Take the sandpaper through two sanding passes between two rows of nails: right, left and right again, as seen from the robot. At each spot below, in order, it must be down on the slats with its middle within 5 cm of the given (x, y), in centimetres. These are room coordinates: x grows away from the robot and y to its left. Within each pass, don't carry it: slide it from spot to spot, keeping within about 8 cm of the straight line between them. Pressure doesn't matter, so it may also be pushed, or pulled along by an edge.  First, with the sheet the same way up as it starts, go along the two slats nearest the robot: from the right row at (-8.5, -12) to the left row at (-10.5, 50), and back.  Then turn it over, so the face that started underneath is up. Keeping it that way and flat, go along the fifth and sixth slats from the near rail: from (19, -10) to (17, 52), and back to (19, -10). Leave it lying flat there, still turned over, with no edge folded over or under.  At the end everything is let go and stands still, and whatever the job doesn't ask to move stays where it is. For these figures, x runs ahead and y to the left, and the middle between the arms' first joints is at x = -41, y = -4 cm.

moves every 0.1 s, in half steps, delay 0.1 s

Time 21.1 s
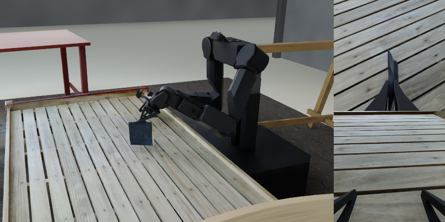C520 R460683751412540473470499595100e571677799 L466654650436576507509498600009e567653633

L479502407495492496492
L476508419499496497492
L476510421499494496492
L477510411499492496492
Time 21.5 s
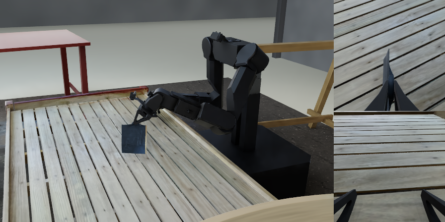C520 R460683751412540473470499595100e571677799 L459653635436576505507500600009e564644625

L475510410501494498492
L479514411501492496492
L482516410499492496492
L479514411499494496492
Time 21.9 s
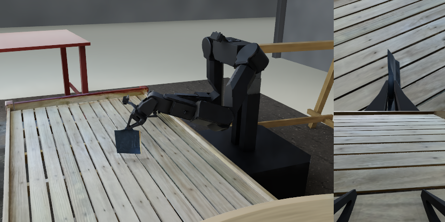C520 R460683751412540473470499595100e571677799 L453654624435576504507500600009e560638623

L481514412501492496492
L491518467501492496492
L501524522500494494492
L498522563
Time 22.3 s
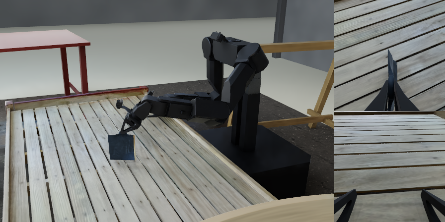C520 R460683751412540473470499595100e571677799 L448654614436577500501501600009e556633622

L493526589
L494526593
L496524581
L495520577
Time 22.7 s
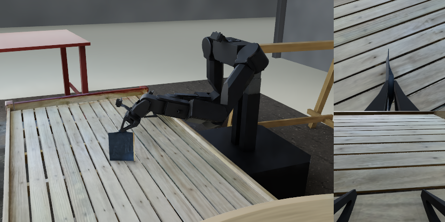C520 R460683751412540473470499595100e571677799 L446657628436577501502501600009e554637627

L496524580
L497526584
L498536580
L499544572
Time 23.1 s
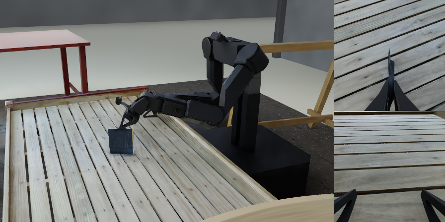C520 R460683751412540473470499595100e571677799 L444660644436577501503501600009e551642634

L499550566
L501552566503506499492
L501554568503510499492
L503556563501508496492
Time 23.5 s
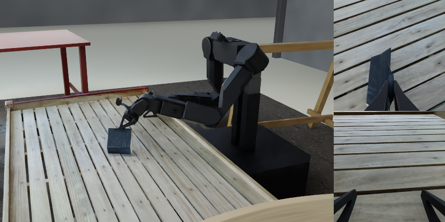C520 R460683751412540473470499595100e571677799 L442666656434575503506501600009e549646640

L505556563502510494492
L506558566502514494492
L508556560502514494492
L511554564502514494492
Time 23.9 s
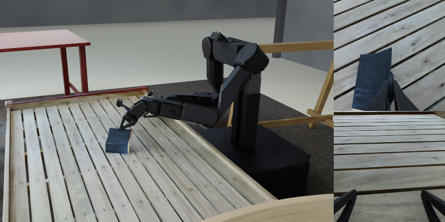C520 R460683751412540473470499595100e571677799 L440673669435576510516501599009e547648645

L512550566501516496492
L511546568501516496492
L516546568499514496492
L518546568499516496492
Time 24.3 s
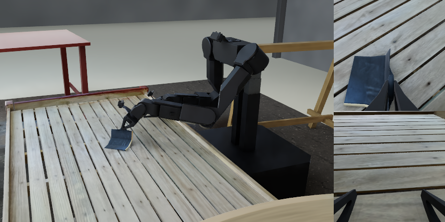C520 R460683751412540473470499595100e571677799 L441678682437576516526502596009e546649650

L519544571502516494492
L520544567502514494492
L522544568501514496492
L524544562501514496492
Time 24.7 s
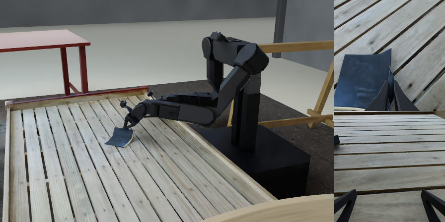C520 R460683751412540473470499595100e571677799 L442682695439576523537502593009e545650654

L522538540502510494492
L518534528501506496492
L516532525501506496492
L520534533501506496492
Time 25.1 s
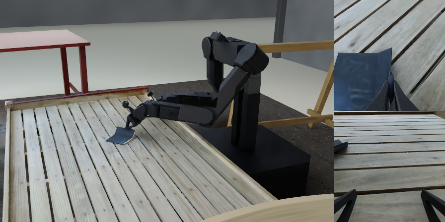C520 R460683751412540473470499595100e571677799 L444685701440576526542502591009e544651657

L519532530501506496492
L519530524501504496492
L515526516501502496492
L515528516502504494492
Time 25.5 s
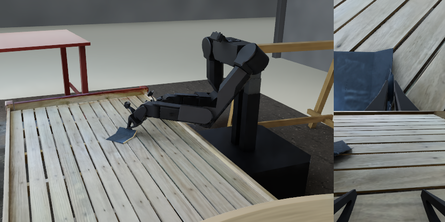C520 R460683751412540473470499595100e571677799 L445688706442576529546502589009e544652658

L515526516
L513524516501502496492
L513522516e501500496
L515522512e501500496
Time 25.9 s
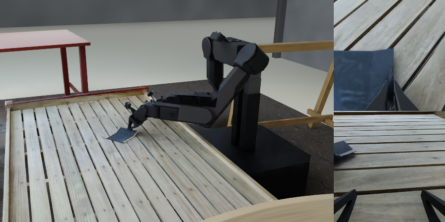C520 R460683751412540473470499595100e571677799 L446689709442576530547501588009e544652659

L513518500
L506512489
L504510489
L503510491
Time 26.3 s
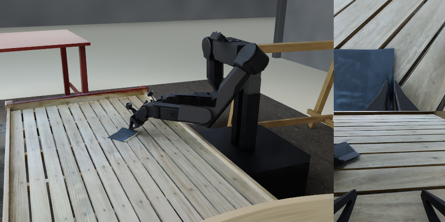C520 R460683751412540473470499595100e571677799 L447691712444577531549500587009e544652660

L503508492
L503506492
L503506492
L503506492
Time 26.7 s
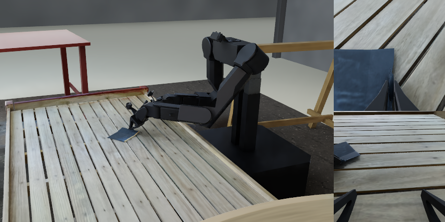C520 R460683751412540473470499595100e571677799 L447691711444576531549500587009e544652659

L503508492
L504506495
L503506497
hold
hold
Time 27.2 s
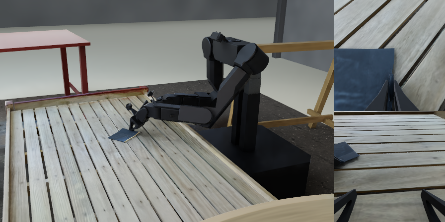C520 R460683751412540473470499595100e571677799 L448692711444577531548500588009e545653658

hold
L510500472
L522500444500496500492
L528498423499492502492
L527492431
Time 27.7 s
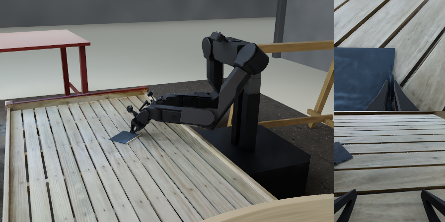C520 R460683751412540473470499595100e571677799 L451693700443577528545500589009e549654654

L527490444501496503492
L526490441
L528490442501496503492
L525490437501494503492
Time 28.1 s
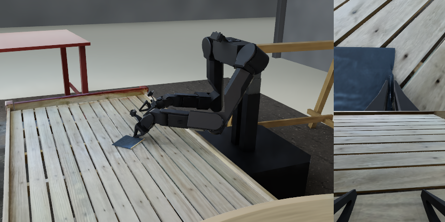C520 R460683751412540473470499595100e571677799 L457693687442577526542501591009e557655645

L526490441
L525490439499496502492
L525490437499494502492
L526492439
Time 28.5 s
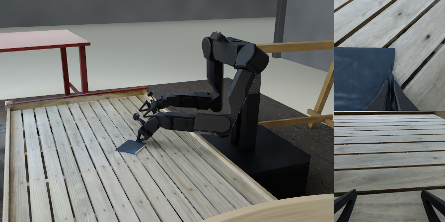C520 R460683751412540473470499595100e571677799 L462693673441577524538500592009e564655637

L526494439501496503492
L525492437499494502492e539500474
L526492439499496502492
L524492441501496503492
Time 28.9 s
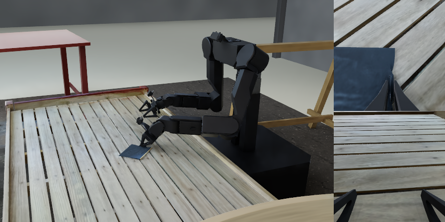C520 R460683751412540473470499595100e571677799 L467693661441577522535500594009e571654631

L525492437501496503492
L526494435499494502492
L525494437500494500492
L524492441502496501492
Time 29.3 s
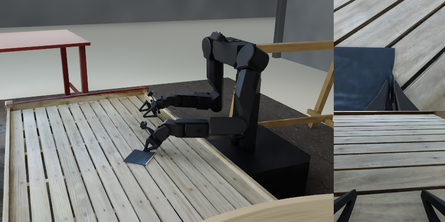C520 R460683751412540473470499595100e571677799 L473693646440577520531500595009e579651625

L523494436499496502492
L527498431499494502492
L529504432500494500492
L529504432501494498492
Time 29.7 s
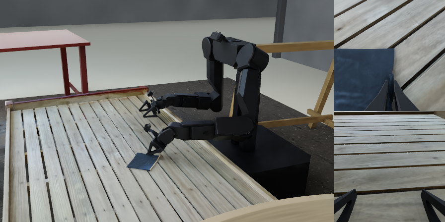C520 R460683751412540473470499595100e571677799 L477692635438576518529500596009e584648620

L527502431501492498492
L526502429500492500492
L527504431500494500492
L528504429499494497492
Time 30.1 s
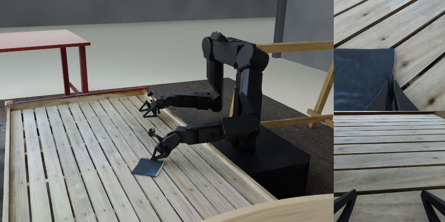C520 R460683751412540473470499595100e571677799 L483692620437576516525500597009e590644615

L528504429501492498492
L526500429500492500492e517488489
L526500429500492500492
L525502426500492500492
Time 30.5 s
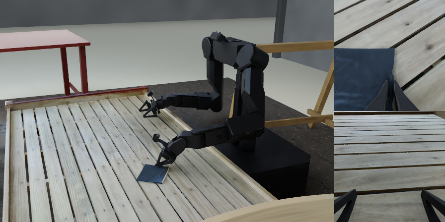C520 R460683751412540473470499595100e571677799 L488691606436576513521500598009e593641612

L529506427501494498492
L526500422501492498492
L523496419499490497492
L524496417498490499492
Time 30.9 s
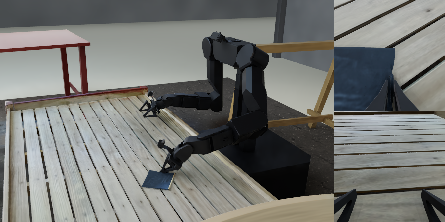C520 R460683751412540473470499595100e571677799 L494693596437577513519499598009e595638609

L525496420498490499492
L525496420498492499492
L523496421498492499492
L520496428499492497492
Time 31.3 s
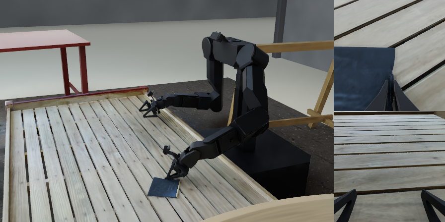C520 R460683751412540473470499595100e571677799 L500693579436576509513499599009e595633606

L514496443499494497492
L497496486
L485496522500500500492
L469492561501508503492
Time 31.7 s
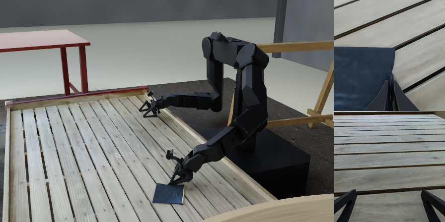C520 R460683751412540473470499595100e571677799 L501693573437578506509500600009e594630605

L465498583501512503492
L459494589501512504492
L452494597502512505492
L449496605502514505492
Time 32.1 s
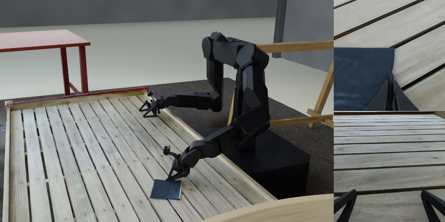C520 R460683751412540473470499595100e571677799 L498693583438579506512501599009e596634607

L452496602502512505492
L457496599502512505492
L457496599504512506492
L458496598503512503492e483540530
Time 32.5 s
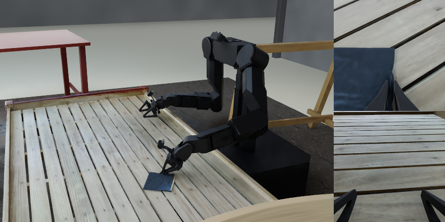C520 R460683751412540473470499595100e571677799 L492693598438578509516501599009e595639611

L460496598503512503492e478540532
L455494599504510506492
L461494594502512505492
L461494594503512503492
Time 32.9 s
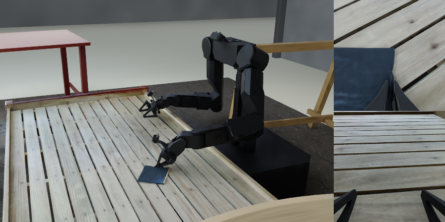C520 R460683751412540473470499595100e571677799 L486692611438577512520501598009e592645615

L464500600502512501492
L461500601501512503492
L461496601503512503492
L462494599503510503492
